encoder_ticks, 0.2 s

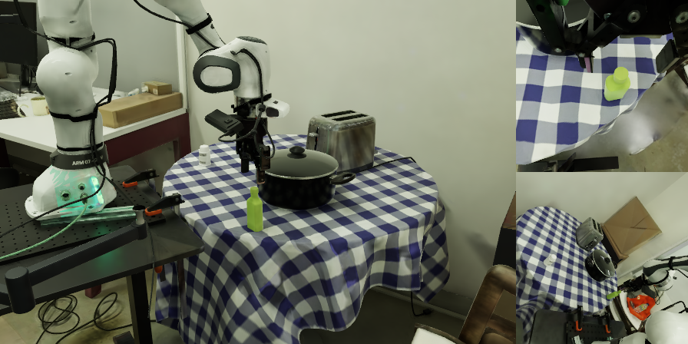R joints -24 3 -11 -150 0 154 -31, 357 -247 149, -1 0 -100, -6 -100 0, 79. Camera -207 -1185 609, 49 79 -38, 85 -53 0
1775,2087,1925,340,2048,3803,1695,79

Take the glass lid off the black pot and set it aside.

1778,2088,1925,344,2049,3801,1695,78
